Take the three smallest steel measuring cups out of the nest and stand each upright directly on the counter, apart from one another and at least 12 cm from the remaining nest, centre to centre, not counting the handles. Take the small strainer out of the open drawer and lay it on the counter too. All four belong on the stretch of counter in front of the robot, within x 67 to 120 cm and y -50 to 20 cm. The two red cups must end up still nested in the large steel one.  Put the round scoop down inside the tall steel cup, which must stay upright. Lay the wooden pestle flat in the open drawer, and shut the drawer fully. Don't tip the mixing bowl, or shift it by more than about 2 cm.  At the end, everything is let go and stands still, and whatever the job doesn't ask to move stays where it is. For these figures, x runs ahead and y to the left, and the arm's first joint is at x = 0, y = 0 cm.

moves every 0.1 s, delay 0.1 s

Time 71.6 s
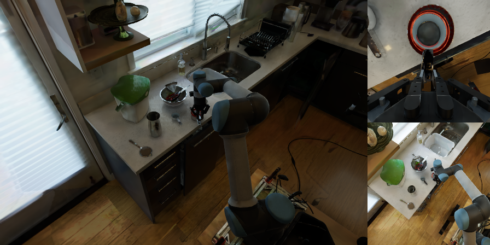C547 R529755497505597475597501526016

R500495501500500500484
R500488502
R499477505
R498467508
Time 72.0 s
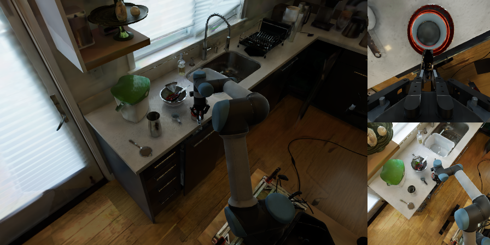C547 R529755497505597475597501526016

R498463510
R498461510
R498468508
R499476506
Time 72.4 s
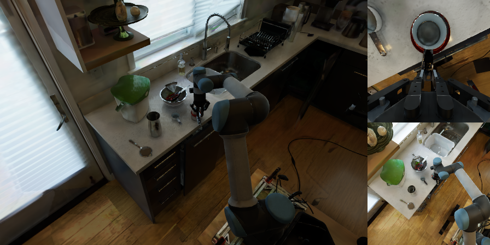C547 R529749499505596474597502526016

R499483504
R499488503
R500490502
R500492501
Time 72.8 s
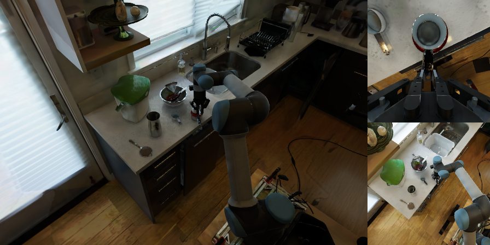C547 R529745500505596474597501526016

R500494501
R500497500
hold
hold
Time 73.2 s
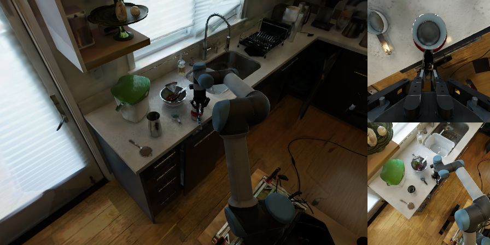C547 R528743500505597475597501526016

R500502500
R500503500
R500503500
R500503500
R500503499
R500503499
R500503499
R500502499
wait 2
R494500495
R488499491502500500490
R469497478506500501490
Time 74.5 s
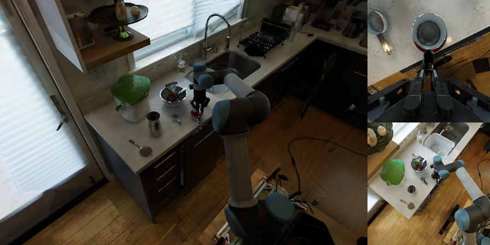C547 R528744500505597475597501526016

R452493467510500502490
R435495455513500503490
R422498445515500503490
R415505440515500503490
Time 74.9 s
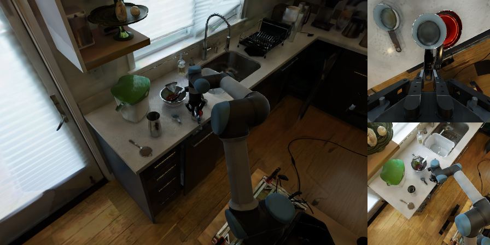C547 R517744492504598482597501526016

R411511436515500503490
R416517439514500503490
R422522443512500503490
R441531457509500503490
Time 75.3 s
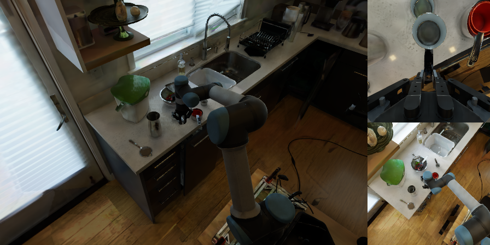C547 R496748477502600494597500526016

R457539469507499502490
R474538481505499501490
R485537489
R492531494
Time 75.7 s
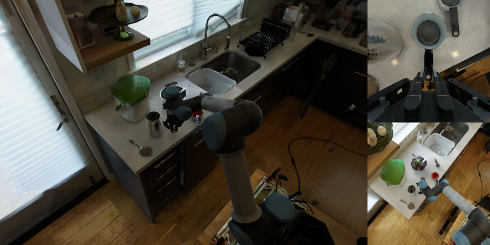C547 R487757470501600499596500526016

R496525497
R498517498
R498510499
R499506499500500500516
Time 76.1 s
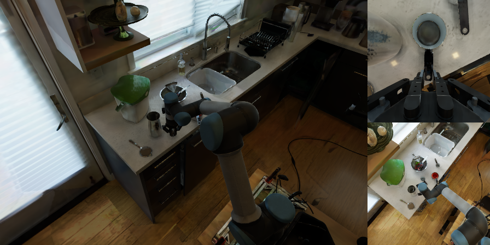C547 R486763469501600500596499527016

R499503499500500500516
R499501499500500500516
R499501499500500500516
R499501500500500500509
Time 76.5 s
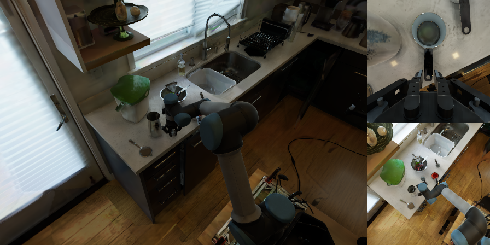C547 R486764469501600500596499527027

hold
hold
hold
R500492500
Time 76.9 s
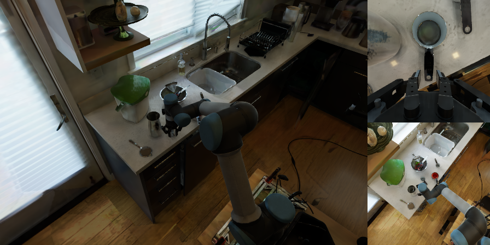C547 R486764469501600500596499527032

R500486501
R501470500
R501455499
R510444490500500501540
R520437480500500501540
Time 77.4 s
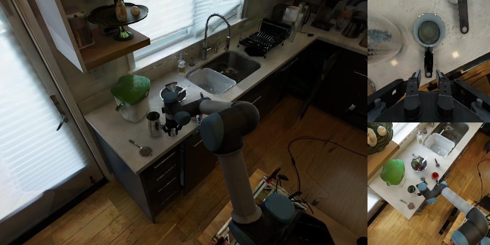C547 R486760469501600499596499527032

R534437465501500501540
R547440453501500500540
R552446447501500500539
R554452445500500500525
